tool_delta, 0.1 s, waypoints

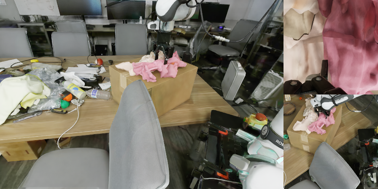R 119 307 772, 0 100 0, 63 0 -77, 69. Camera 633, 2 57 82, 100 -3 0

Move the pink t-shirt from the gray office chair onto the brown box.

R500499498500500500461
